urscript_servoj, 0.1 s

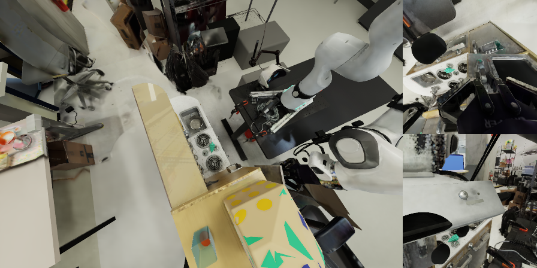R joints 23 10 21 -132 -41 145 95, 433 358 404, 35 -11 -93, 32 95 1, 20. Camera 761 194 986, -9 -26 -96, -93 36 -1
servoj([0.4054, 0.1676, 0.3665, -2.3018, -0.7198, 2.5227, 1.6634])
rq_move(195)

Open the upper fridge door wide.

servoj([0.4175, 0.1558, 0.3842, -2.3151, -0.7013, 2.5162, 1.6502])
rq_move(255)
